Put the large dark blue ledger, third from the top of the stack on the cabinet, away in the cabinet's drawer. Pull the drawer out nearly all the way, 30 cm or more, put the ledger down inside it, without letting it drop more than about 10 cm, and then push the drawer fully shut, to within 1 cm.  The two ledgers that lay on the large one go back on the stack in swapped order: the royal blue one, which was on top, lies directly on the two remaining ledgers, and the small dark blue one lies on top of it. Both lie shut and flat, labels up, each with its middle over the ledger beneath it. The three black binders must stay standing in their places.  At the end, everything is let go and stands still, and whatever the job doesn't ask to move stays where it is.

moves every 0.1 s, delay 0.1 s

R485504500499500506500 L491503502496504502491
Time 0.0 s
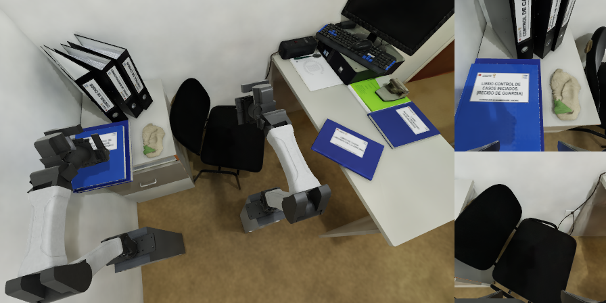C565 R523668375476562574596503529075 L378671332482565574597500524074

R470508499499499512500 L481505503493508505491
R465510500498500515500 L479508504491511505500
R458517498496499518500 L476514503488513506493
R456519498495500520500 L479519500485515506489
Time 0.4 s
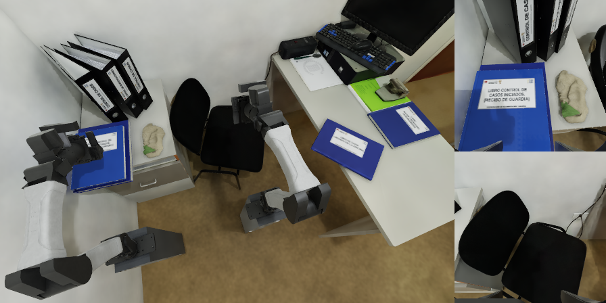C565 R515669375469558575595513529075 L371670334482566573598507518057

R458519498495499519500 L482518500486515505500
R456519498495499519500 L480517499485516505493
R454519500495499520500 L479517499485516505490
R457519500495500519500 L481516499486515505500
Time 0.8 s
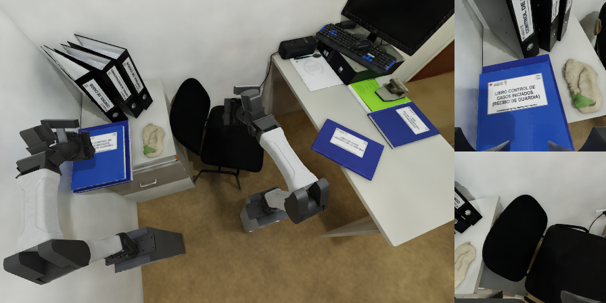C565 R503672375458552574591530530075 L364672337485572567599516505043

R455521500494499519500 L480518498485515505493
R454520500494500520500 L480519497484516505489
R457518500495499519500 L480517498486515504500
R456519495494499519500 L479518498485515504493
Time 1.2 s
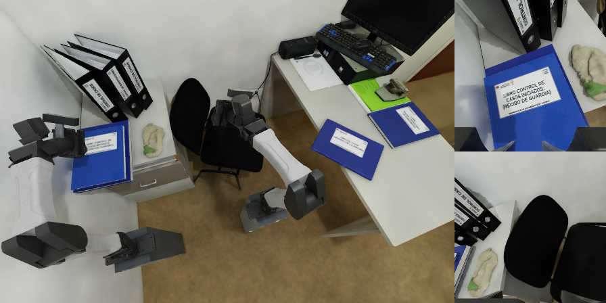C565 R490676376449546573584546530075 L356674339487578561597524490037

R456518493494499520500 L479519497484516504489
R458517492494499518500 L481518498485515504500
R459519488493499517500 L480519497485515504493
R460520485492499517500 L480519495485514504490
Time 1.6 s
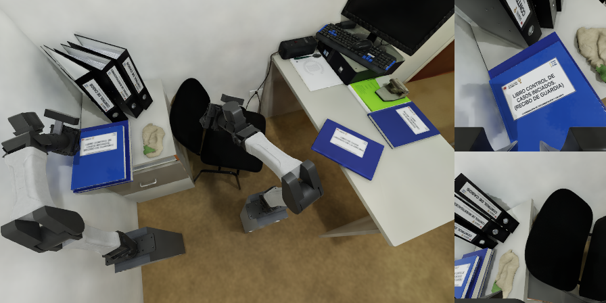C565 R478680374440539570574561529075 L348676341488583555592529475019

R462520483492499516500 L480518496485514504500
R464521480491498515495 L479519495485513504494
R465522478490499514495 L478519494485513504491
R466522476490499514500 L477520494484513505500
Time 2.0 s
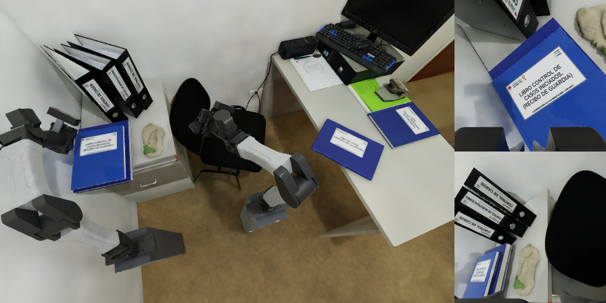C565 R465684367432533565562573528067 L342678343490587549586532461006

R477519483492500510500 L484518493487510503500
R478519482491500509500 L485519492487510503500
R476519481491500509500 L485519492487511502500
R472523476490499510500 L481520494487513503500
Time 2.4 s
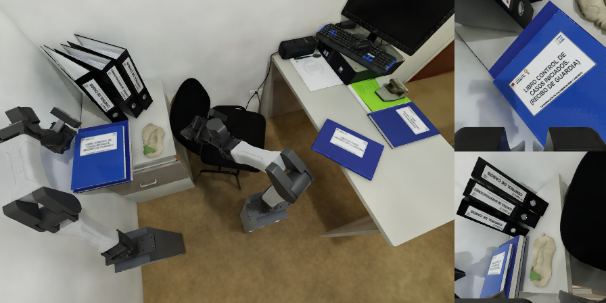C565 R456686362426528562552582525070 L337681344489590543580533450009

R478525478491499507500 L484519494489510502500
R479525478490499507494 L486522492489511501490
R478522479490500509494 L487522493489512501490
R472523476490500511500 L484523495489514502500
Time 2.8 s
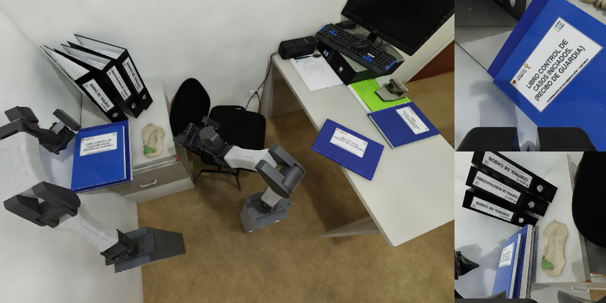C565 R447690355422525557543588521060 L332683344490592539572533440000

R479523479491499508500 L487521495490511501500
R480522479491499508500 L488523494490511501500
R479519479491500509500 L488523494490513501500
R473520476490500511500 L486525495490515501500
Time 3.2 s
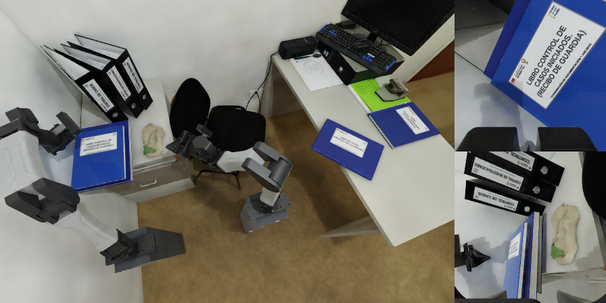C565 R439695348418521552534593516064 L328687345491593535564533430000

R479520478491499508500 L488522494491511500500
R479518479491499508495 L488524494491512500500
R477512481492500510495 L488524494491513500500
R472512479491500512500 L487524496491514500500
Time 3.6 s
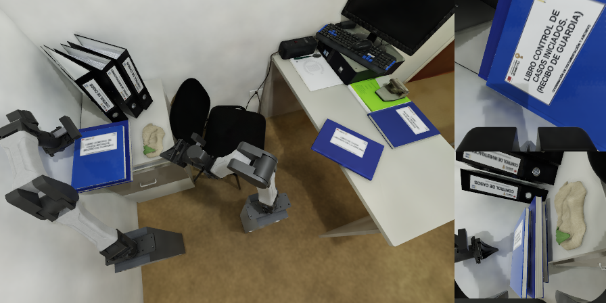C565 R431700340414519548526596509057 L324690345492594532554531422000

R476512481492499510500 L489523495491512500500
R480509483493499509500 L491523494492511499500
R483505489494501509500 L494521494492510499500
R484504491495501508500 L494520494493509499500
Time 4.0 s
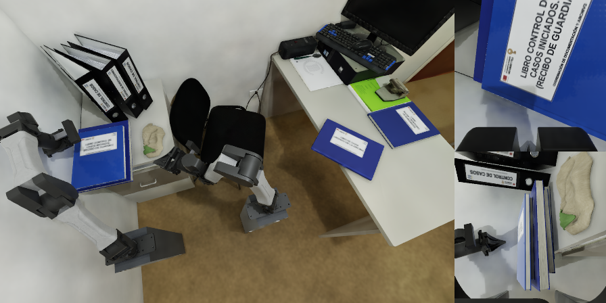C565 R423704334412514544518598504059 L321694346493595529544529415000

R486507490495501506500 L494519494493508499500
R489509490495500504500 L494519494493506499500
R491510493496500503500 L495518494493505498500
R493510495496501503500 L496517494494504498500
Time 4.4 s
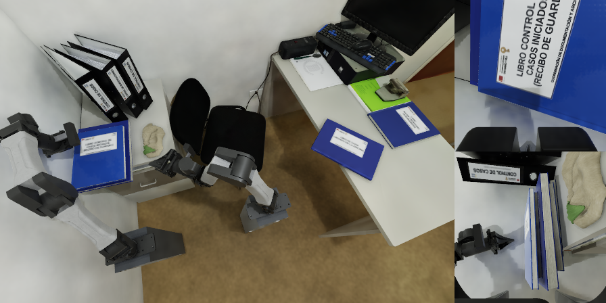C565 R419704331410510543511599501059 L319695346493596528538528412000

R494512495497501502500 L497517493494504498500
R494512493497500501500 L497517492494503498500
R493512493497500501500 L497518492494503498500
R495511495 L497518492494502497500
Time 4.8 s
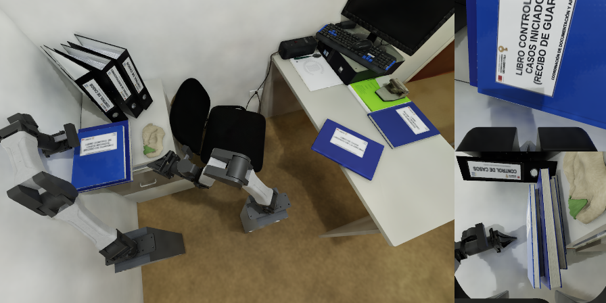C565 R417704329410508543508600499059 L318696346493596527534528410000

R497511497 L498518492494501497500
R500512498 L499517493494501497500
R500512499 L500515493495500497500
R500512499 L500514493495500497500
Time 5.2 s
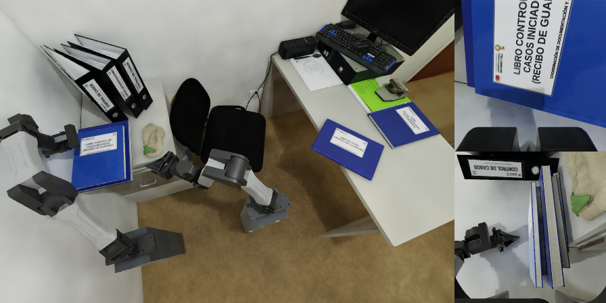C565 R416704329410507543507600499059 L318696346494596526533527410000

R500513499 L500514493495500497500
R500512499 L500513494496500498500
R500507499 L500509494497500498500
R500502500 L500504497
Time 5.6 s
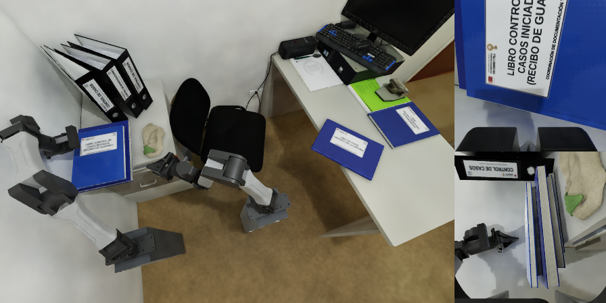C565 R416707329410509543508600497059 L317699345495597523534523409000

R500500500 L501503498
L501502499
hold
hold
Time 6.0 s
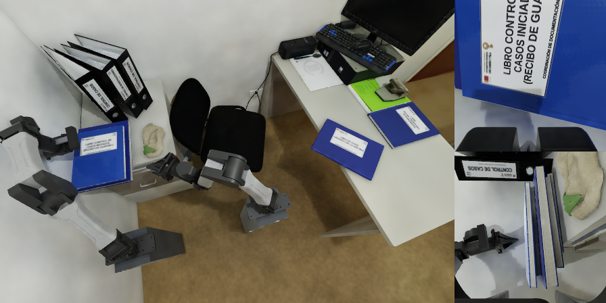C565 R416707329410509543508600497059 L318700344496597522534522408000

hold
L501510501
L501520501499500500500
L500528501
L498527504499500501500
L496525507
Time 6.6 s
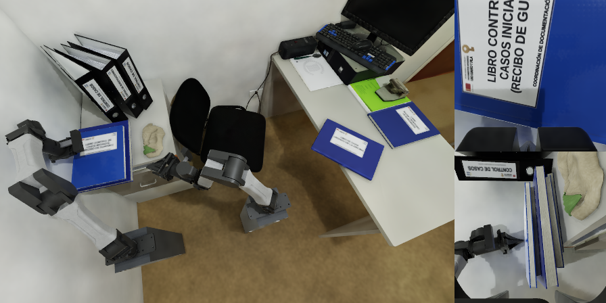C565 R416707329410509543508600497059 L319708343499598518534517408000

L495525509501500502500
L496519507
L496510507
L506507504503500497500
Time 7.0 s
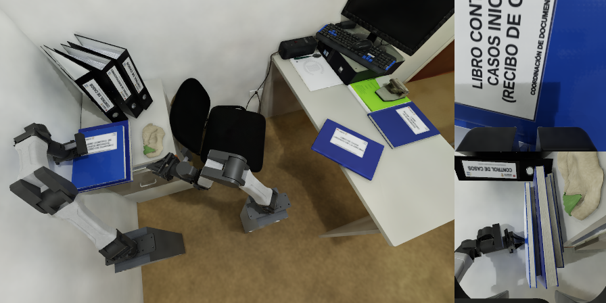C565 R416707329410509543508600497059 L317713343497598518534518408000

L515507502504500493500
L523507502505500490500
L532507501505500486500
L538507501504501484500
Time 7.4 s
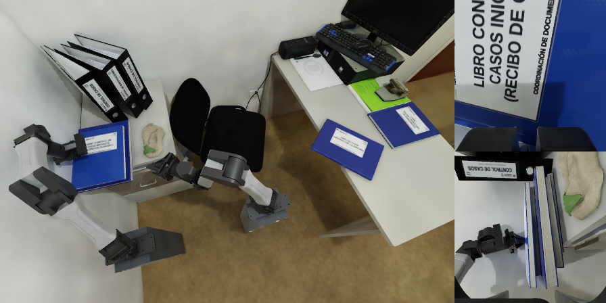C565 R416707329410509543508600497059 L317714344497598521535521409000

L544507501504501481500
L543507502504501482500
L548507502504501480500
L550508501503501479500
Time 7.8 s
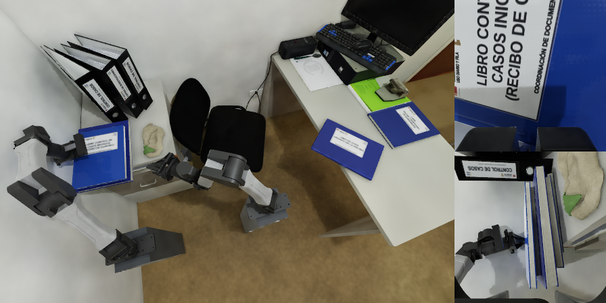C565 R416707329410509543508600497059 L318714344500597525536523410000

L551507501502502479500
L549507500501502480500
L550507500501502480500
L554508500501502478500
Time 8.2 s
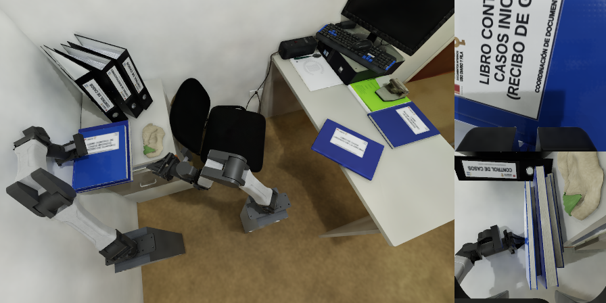C565 R416707329410509543508600497059 L319714344501596526537524410000

L556508500501502477500
L559508500501502476500
L560508500501503476500
L559508500501503476500
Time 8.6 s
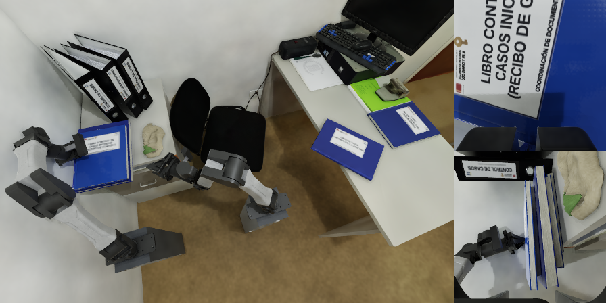C565 R416707329410509543508600497059 L321714344504596528537525411000

L556508500500503477500
L554508500499503478500
L553508499499503479500
L553508499499503479500
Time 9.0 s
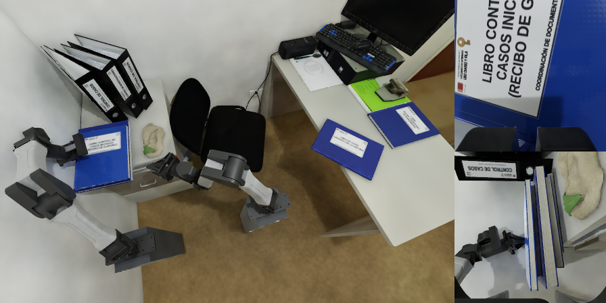C565 R416707329410509543508600497059 L322714344505595529538525411000

L552508499499503480500
L552508499499503480500
L552508499499503480500
L552508499499503480500
L552508499499503480500
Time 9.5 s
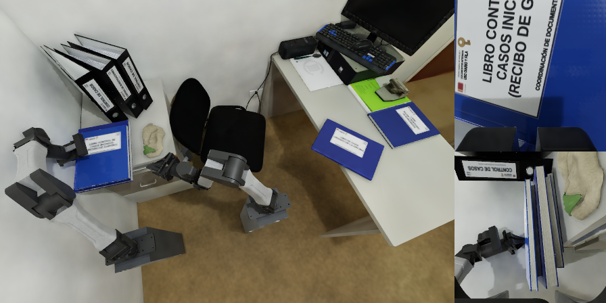C565 R416707329410509543508600497059 L322714344505595530538525411000

L558508500499503477500
L564508501500503475500
L570508502500503474500
L574508502501503472500
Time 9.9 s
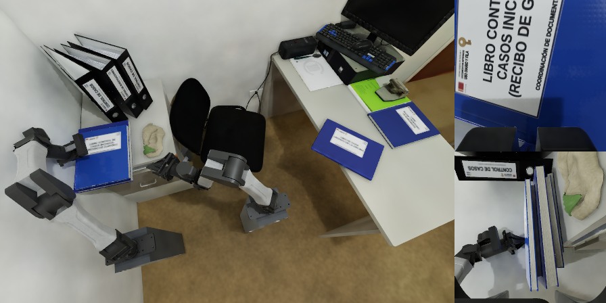C565 R416707329410509543508600497059 L323714345507595531538526411000

L578508503500503473500
L573509503499504475500
L575509504499504476500
L575509504498504477500
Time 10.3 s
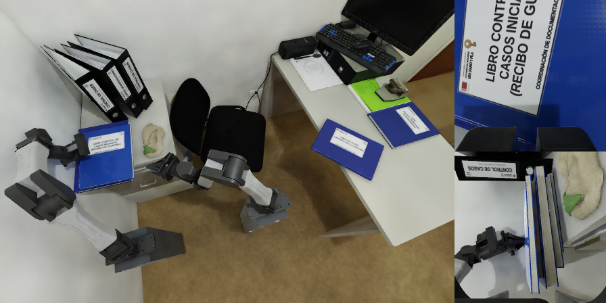C565 R416707329410509543508600497059 L328713345511594533540526412000

L576510504498504477500
L571510503498504477500
L569510502498504478500
L563510501498504479500
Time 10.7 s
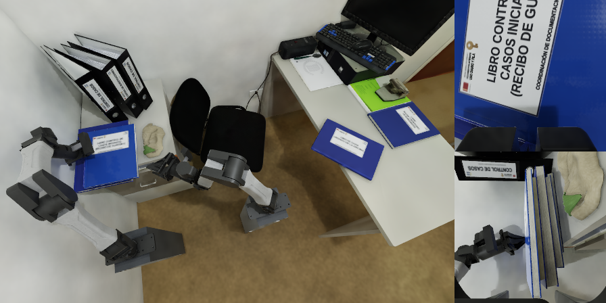C565 R416707329410509543508600497059 L333713346513593533540526412000

L563511500497504479500
L565511500497504479500
L567511501497504479500
L569511501497505479500
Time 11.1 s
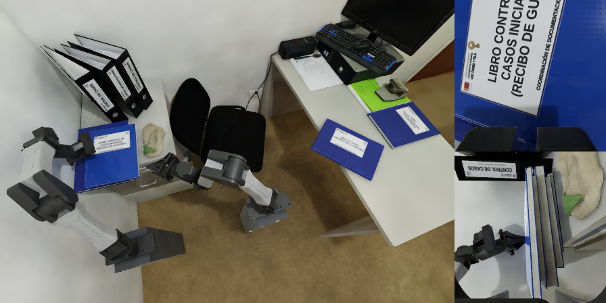C565 R416707329410509543508600497059 L334713346512593534541527413000

L569511500496505479500
L565511499496505479500
L560512498496504479500
L557511497496504480500
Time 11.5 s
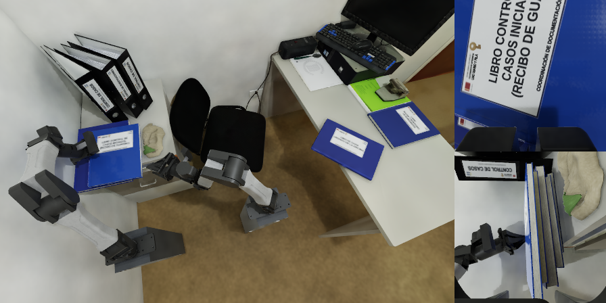C565 R416707329410509543508600497059 L337713347513593534540527412000

L556511496496504480500
L556511496496504480500
L556511496496504480500
L556511496496504480500
L556511496496504480500
L556511496496505480500
L541506496496505480500
L527500496496505480500
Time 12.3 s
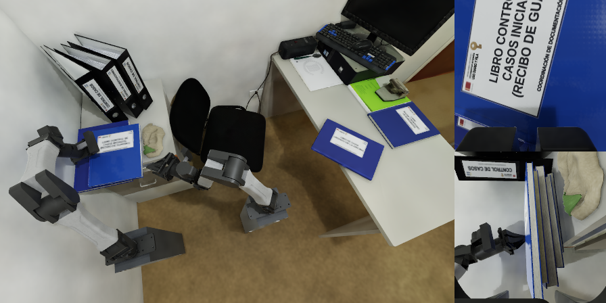C565 R416707329410509543508600497059 L338713347514593534541526413000

L514495496496505480500
L503485495498503486500
L495476494500501494500
L499464493503499506500
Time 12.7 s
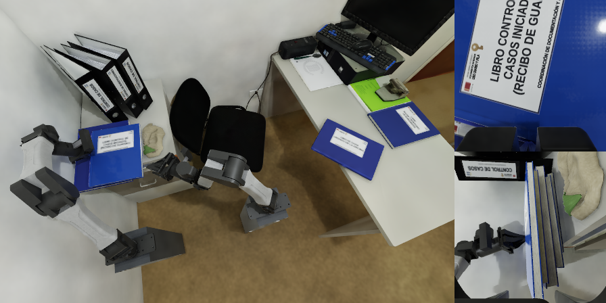C565 R416707329410509543508600497059 L337711346526592529541517410000

L504458494505497514500
L512452490506495519514
L514442492509494522506
L515437490511493521508
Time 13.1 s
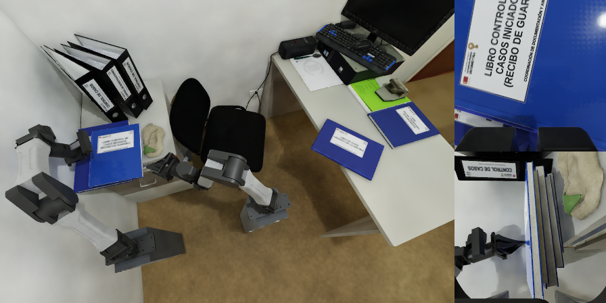C565 R416707329410509543508600497059 L341703341515594530540522411010

L516440484511492519500
L521445474510491514512
L527449467509491510505
L532449464509491507512
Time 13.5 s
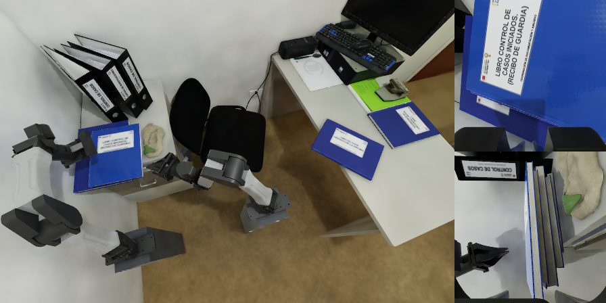C565 R416707329410509543508600497059 L348688333499592538541535416013

L535449462509492506508
L538452459507492505512
L540456455506492504506
L541459453505492503512
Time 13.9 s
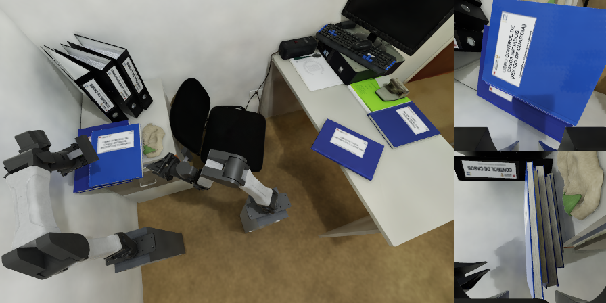C565 R416707329410509543508600497059 L359671322491588547542546422029

L541461451504491502507
L528475463502492500505
L515488476500494499500
L504495488500495499500
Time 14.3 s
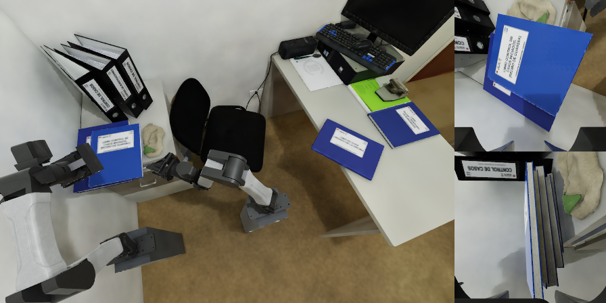C565 R416707329410509543508600497059 L368663311488586550545550426036

L501496494501497500500
L501495496
L502495497
L502495497
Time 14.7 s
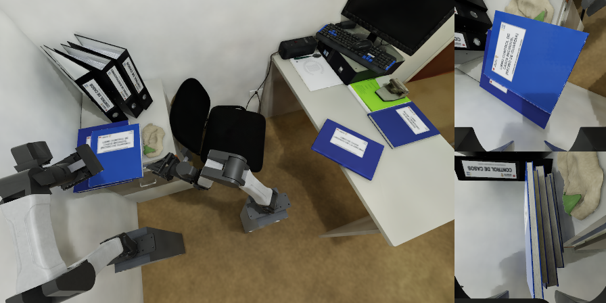C565 R416707329410509543508600497059 L368663310487586549546549426036

L502494498
L501495498
L501496499
L500497500
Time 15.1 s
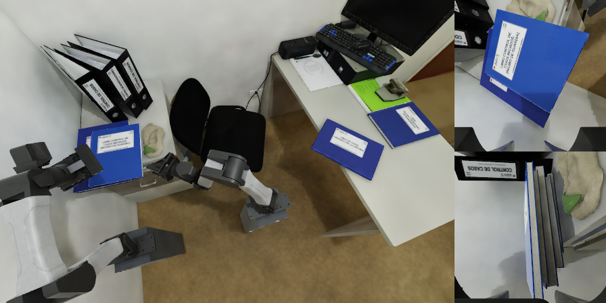C565 R416707329410509543508600497059 L368662309486586550547550427036

hold
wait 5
R488507504501500502500
R475513508502501505500
R466517511502501506500
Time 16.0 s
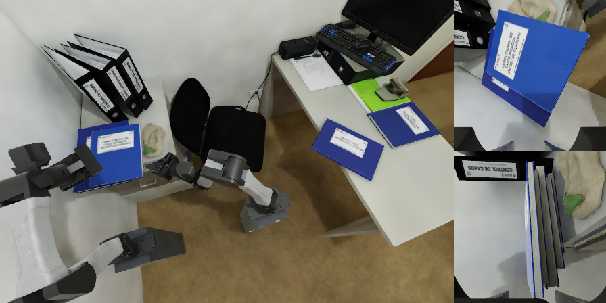C565 R412708330410507543506600498059 L368661309486585550547550428036

R467518512502501505500
R472509512502501504500
R474500512502501504500
R475498512501501503500
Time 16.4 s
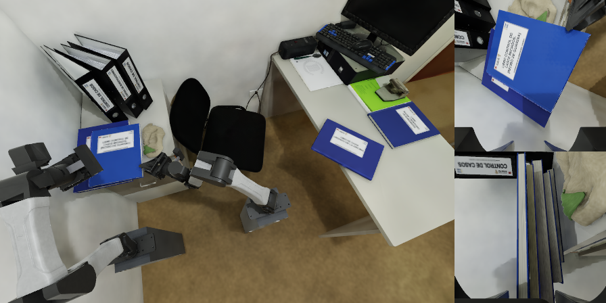C565 R402712333410502543502600499059 L368661309486585550547550428036

R476505512
R478513512
R482518512499501496500
R484517512499501496500
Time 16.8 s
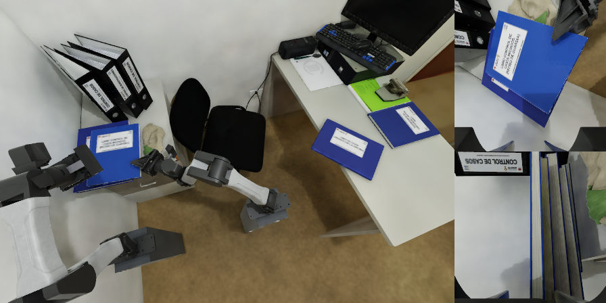C565 R394709335410498543498600500059 L368661309486585550547550428036

R490516511499501496500
R492515511499501496500
R494514510499501496500
R493514510499501497500
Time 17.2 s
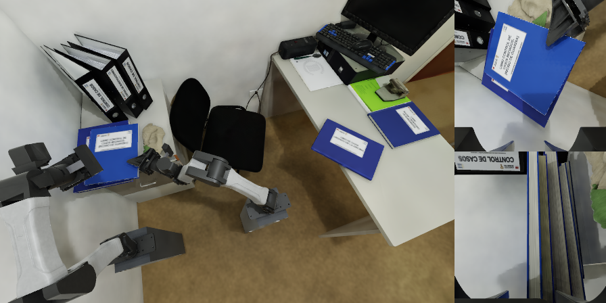C565 R391710337410499543499600500059 L368661309486585550547550428036

R493514510500501497500
R493514510500501497500
R494515510499501497500
R496514509499501497500
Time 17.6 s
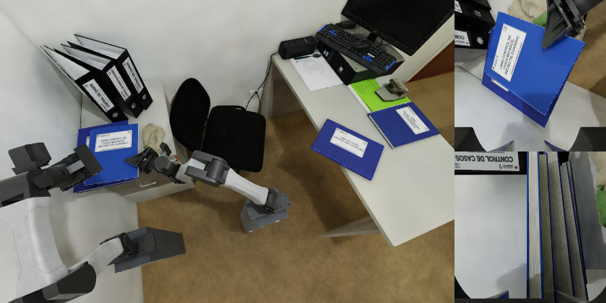C565 R388710338409500542500600500059 L368661309486585550547550428036

R497514508
R497514508500502497500
R498514508500502497500
R498514508500502497460
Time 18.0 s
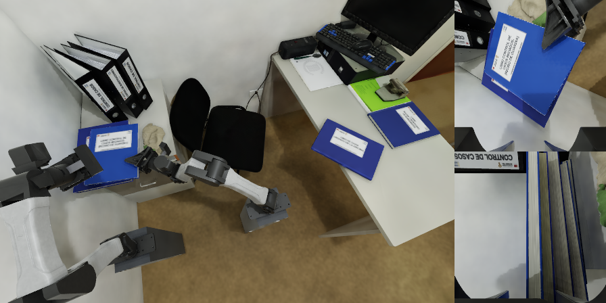C565 R388710338409500542500600500059 L368661309486585550547550427036

R498514508499502497460
R498509508500502499460
R499502507500502500470
R499502507500502500470
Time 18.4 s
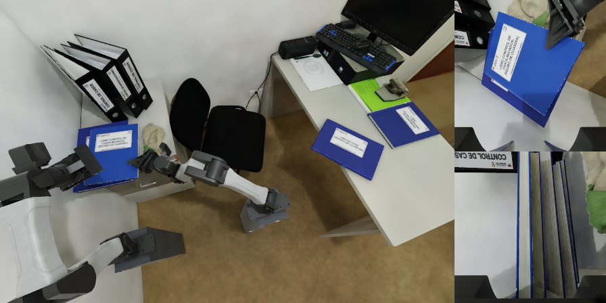C565 R388713338409502542502600500030 L368662309486585550547550427036

R499502507500502500470
R499502508
R499502508
R499502507
R499502507
R499502507
R499502508
R499502507
R499503507
R500487507502502504490
R501472507504502507490
R501471506504502508490
R503457506506502511490
R505442506508503514490
R505442506508503514490
R512431510510503516490
R518419513511504519490
R517420512511504519490
R513421511510503520490
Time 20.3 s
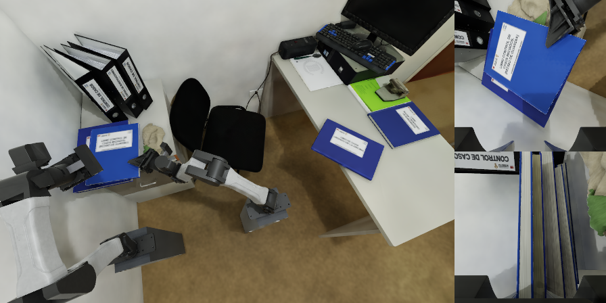C565 R390712339410503543504600502030 L368662309486585550547550427036

R509423509509502520490
R508423508509502520490
R508424508509502520490
R508424508509502520490
